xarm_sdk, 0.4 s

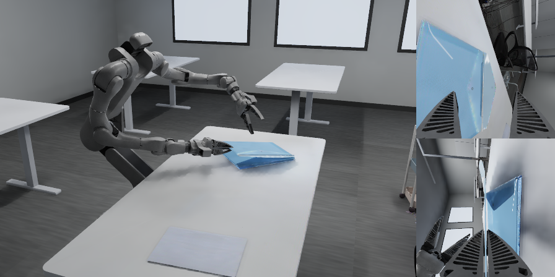R 430 195 76, 75 65 -15, -11 -11 -99, 5. L 538 333 173, 65 -49 -58, 47 -35 81, 118. Camera 982 -1666 838, -32 88 -34, 94 34 0
right.set_servo_cartesian([429.7, 194.7, 76.0, -98.8, -0.6, -49.1])
right.set_gripper_position(35)
left.set_servo_cartesian([538.1, 333.1, 173.3, 125.6, 0.3, 53.1])
left.set_gripper_position(839)

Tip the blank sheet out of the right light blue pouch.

right.set_servo_cartesian([431.7, 194.9, 77.2, -98.5, 0.2, -49.3])
right.set_gripper_position(0)
left.set_servo_cartesian([538.1, 333.2, 173.3, 125.6, 0.3, 53.1])
left.set_gripper_position(850)
